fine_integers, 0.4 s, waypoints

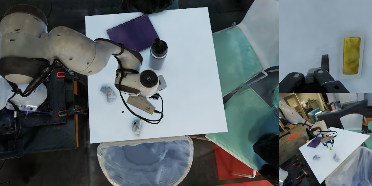R 588 -69 47, 0 -1 -100, -84 54 -1, 54. Camera 529 -256 1116, 3 18 -98, 99 -12 0
58784,-6875,4656,14979,-27579,122,5356

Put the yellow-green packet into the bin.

58686,-6322,673,14993,-27567,135,5373
